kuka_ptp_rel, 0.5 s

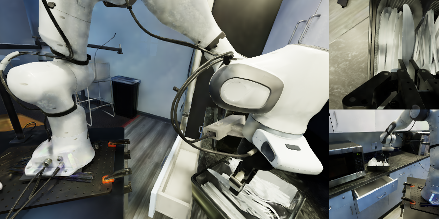R joints -23 17 -14 -117 10 132 24, 481 -343 119, 3 6 -100, 93 37 5, 12. Camera 190 -509 431, 31 87 -39, 95 -28 12

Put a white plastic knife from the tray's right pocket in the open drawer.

PTP_REL {A1 3.90, A2 -6.63, A3 2.07, A4 -6.37, A5 -5.79, A6 1.94, A7 -7.71}
GRIP(0.1)
